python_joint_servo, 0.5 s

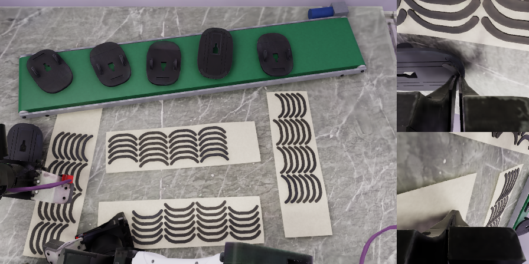R joints 85 127 82 -16 36 -34, 159 151 14, 62 34 -71, 69 18 70, 0. L joints 12 74 34 -34 5 107, 242 373 27, 29 -3 -96, -95 10 -29, 4. Camera 2 -5 863, 39 -1 -92, 3 -100 2
right.servo_j([1.476, 2.212, 1.434, -0.280, 0.623, -0.597])
right.gripper.move(0.000)
left.servo_j([0.202, 1.285, 0.586, -0.596, 0.080, 1.862])
left.gripper.move(0.004)

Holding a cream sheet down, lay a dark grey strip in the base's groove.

right.servo_j([1.470, 2.221, 1.430, -0.291, 0.599, -0.589])
left.servo_j([0.201, 1.301, 0.584, -0.593, 0.076, 1.865])
left.gripper.move(0.000)
